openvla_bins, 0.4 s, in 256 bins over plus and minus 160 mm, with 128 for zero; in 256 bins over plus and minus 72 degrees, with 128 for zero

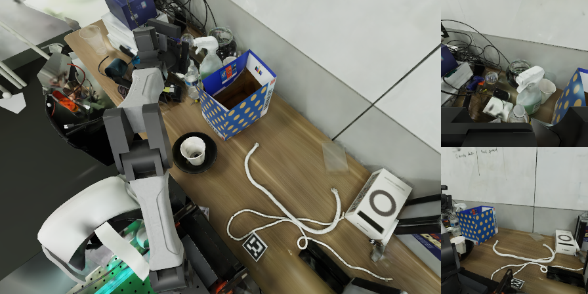R -141 -309 738, 35 -62 71, 92 36 -14, 56. Camera 784, 0 -41 -91

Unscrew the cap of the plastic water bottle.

134 123 148 128 129 128 194
